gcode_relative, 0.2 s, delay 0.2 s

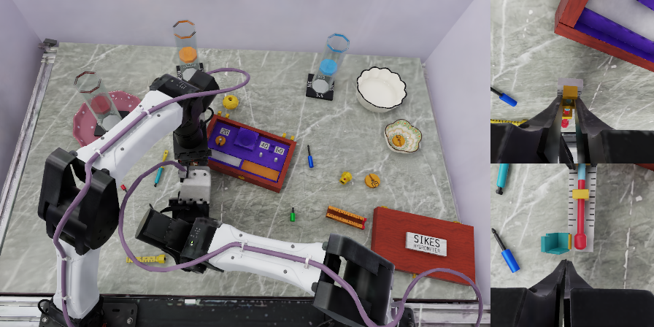R 229 101 60, 72 10 -69, 5 -99 -9, 0. L 330 93 79, -1 -6 -100, 13 -99 6, 13. Camera 11 12 851, 40 -4 -92, 1 -100 5

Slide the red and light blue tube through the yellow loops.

T1 G91 G1 X1.1 Y1.4 Z-0.6 A0.2 B0.6 C0.2 S0.0
T2 G91 G1 X-1.7 Y-0.4 Z0.0 A0.2 B0.0 C0.7 S0.0
